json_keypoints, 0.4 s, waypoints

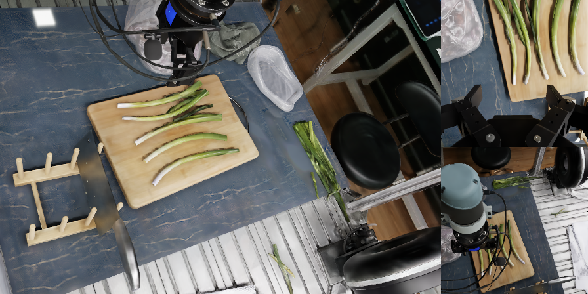R 446 -72 182, -1 0 -100, 99 -10 -1, 86. Camera 788 -391 762, -23 51 -83, 39 83 40
{"arm": {"points": [447.3, -72.2, 301.6, 393.3, -66.6, 182.0, 499.2, -77.6, 181.1]}}

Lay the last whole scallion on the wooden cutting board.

{"arm": {"points": [446.5, -72.5, 304.8, 393.0, -66.6, 184.9, 499.4, -77.6, 184.6]}}
